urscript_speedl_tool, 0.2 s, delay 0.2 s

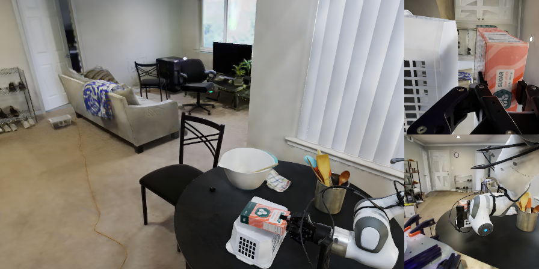R 298 715 772, -84 6 54, -5 -100 3, 34. Camera 904, 0 41 91, 100 1 0

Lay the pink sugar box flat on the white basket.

speedl(in_tool([0.001, -0.048, 0.000, -0.01, -0.01, 0.00]), a=5)
rq_move(255)
